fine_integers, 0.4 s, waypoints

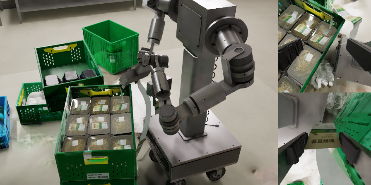R 198 -10 716, 6 4 -100, 97 25 6, 53. L 405 48 939, 10 -58 -81, -97 -25 6, 76. Camera 869 1471 1905, -28 -77 -56, -94 34 0
19777,-1019,71625,19061,24703,1027,5341,40512,4799,93944,21052,-16062,6256,7614

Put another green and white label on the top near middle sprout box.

23206,336,81999,20648,25467,3343,4775,45218,7171,92868,19215,-17403,6930,7620
